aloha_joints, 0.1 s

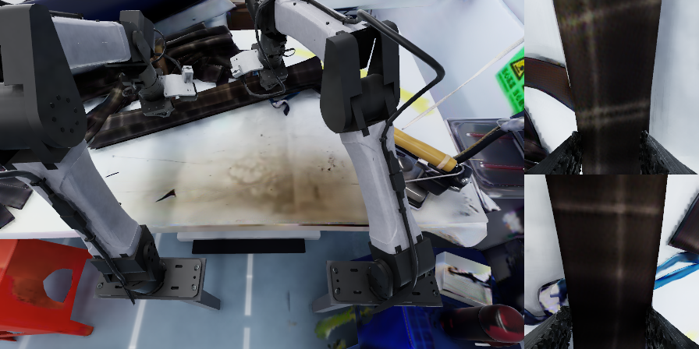R joints 25 142 132 -60 3 -85, 512 7 79, 33 11 -94, 88 31 35, 48. L joints 4 105 73 -38 -4 75, 408 274 73, 33 10 -94, -88 -32 -34, 38. Camera -81 -3 562, 51 3 -86, 2 -100 -2
[0.071, 1.831, 1.279, -0.671, -0.078, 1.308, 0.40, 0.444, 2.473, 2.307, -1.047, 0.050, -1.481, 0.51]

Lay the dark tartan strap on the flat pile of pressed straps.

[0.064, 1.889, 1.296, -0.605, -0.119, 1.296, 0.29, 0.430, 2.556, 2.373, -0.994, 0.018, -1.504, 0.39]
